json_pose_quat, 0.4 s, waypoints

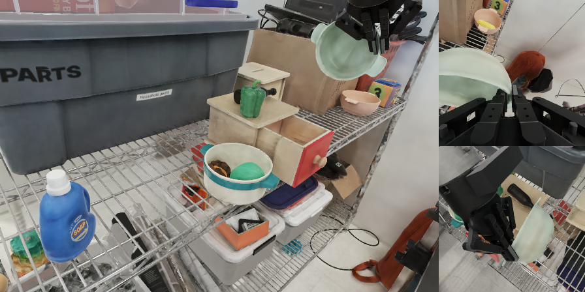R 575 -211 268, -8 -67 -74, -90 -27 33, 6. Camera 360 371 346, 62 -60 -51, -65 -75 9
{"arm": {"position": [0.575, -0.211, 0.268], "rotation": [0.321, 0.780, -0.513, 0.162], "gripper": 0.006}}

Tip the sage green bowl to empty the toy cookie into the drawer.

{"arm": {"position": [0.598, -0.224, 0.232], "rotation": [0.284, 0.816, -0.498, 0.077], "gripper": 0.000}}
